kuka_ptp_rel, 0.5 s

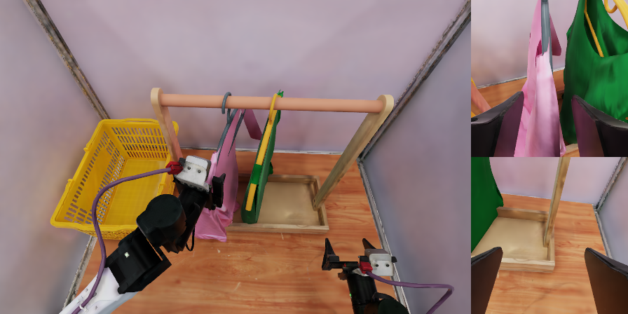R joints 21 24 36 -13 21 -7, 243 -283 305, 100 0 -2, 0 -99 13, 89. L joints -45 78 92 -16 -27 0, 352 68 454, 95 -30 -5, -30 -95 -1, 55. Camera 50 -1 949, 58 2 -82, 4 -100 0

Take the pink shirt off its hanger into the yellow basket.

L: PTP_REL {A1 1.59, A2 4.46, A3 5.93, A4 -4.09, A5 1.58, A6 -0.87}
L: GRIP(53.8)
